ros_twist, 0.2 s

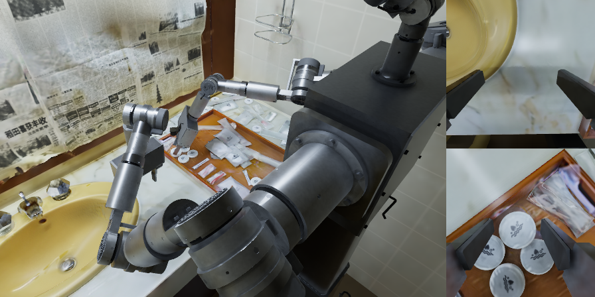R 652 32 40, 28 38 -88, 79 -62 -1, 48. L 512 266 113, 12 -1 -99, 1 -100 1, 77. Camera -133 549 864, 53 -52 -67, -71 -71 0

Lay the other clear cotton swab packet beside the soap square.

right_twist: {linear: {x: -0.106, y: -0.008, z: 0.095}, angular: {x: -0.07, y: 0.03, z: -0.50}}
right_gripper: {position: 0.044}
left_twist: {linear: {x: 0.000, y: 0.000, z: 0.000}, angular: {x: 0.00, y: 0.00, z: 0.00}}
left_gripper: {position: 0.076}
